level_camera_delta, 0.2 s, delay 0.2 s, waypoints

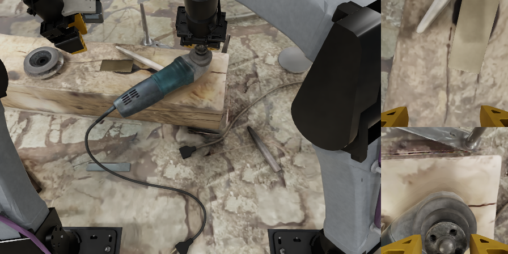R 19 396 394, 4 95 31, 99 0 -14, 30. L -276 408 427, 24 97 9, 17 5 -98, 49. Camera 638, -2 91 41, 100 2 0

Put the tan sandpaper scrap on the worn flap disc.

R497500501501522500470 L527485484501517508501
